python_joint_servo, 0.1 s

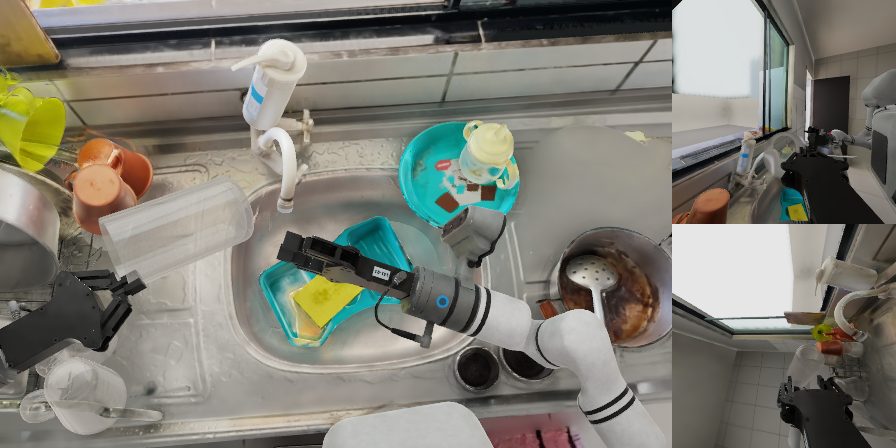R joints 1 117 -114 -103 -62 -40 176, 305 90 306, 35 92 20, 9 18 -98, 54. L joints 13 -70 81 77 24 90 -85, 274 252 333, 45 -89 -2, -89 -45 3, 5. Camera 107 58 928, 34 -3 -94, -8 -100 0
right.servo_j([0.024, 2.040, -1.995, -1.804, -1.089, -0.696, 3.072])
right.gripper.move(0.054)
left.servo_j([0.234, -1.214, 1.408, 1.336, 0.412, 1.569, -1.486])
left.gripper.move(0.005)

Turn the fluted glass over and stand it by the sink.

right.servo_j([0.005, 2.071, -1.940, -1.690, -0.942, -0.850, 2.776])
right.gripper.move(0.038)
left.servo_j([0.348, -1.067, 1.346, 1.566, 0.435, 1.405, -1.615])
left.gripper.move(0.000)
